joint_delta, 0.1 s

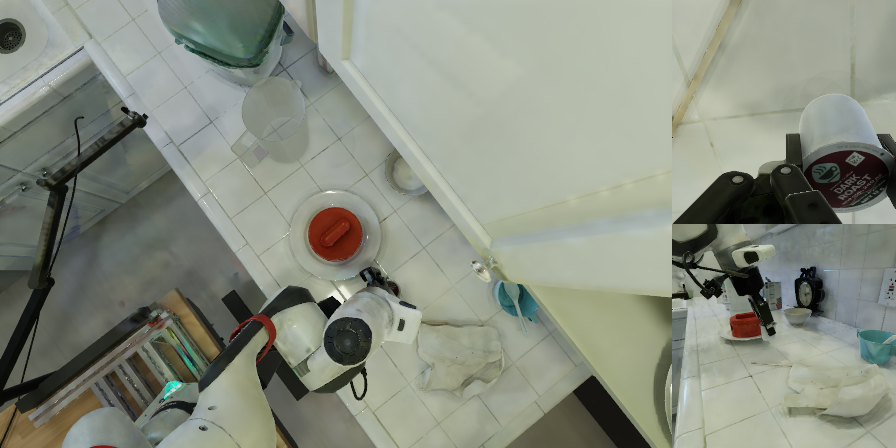R joints -2 4 -5 -144 -7 169 10, 547 -58 70, 33 -6 -94, 17 99 0, 43. Camera 485 52 1015, 7 8 -99, 77 -63 0

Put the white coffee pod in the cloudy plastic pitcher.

R551426521514448408615460
